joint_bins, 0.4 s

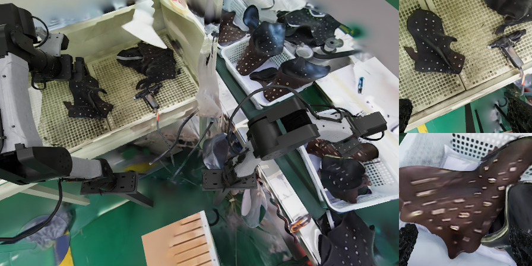R joints -78 95 64 -26 -11 -14, 115 -627 170, 28 -48 -83, -87 -49 -1, 94. L joints 12 77 98 -85 5 9, 273 272 368, 44 0 -90, 1 -100 0, 94. Camera -174 -110 880, 42 -1 -91, -4 -100 0

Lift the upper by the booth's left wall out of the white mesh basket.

122 147 137 143 133 137 255 128 128 128 128 128 128 255
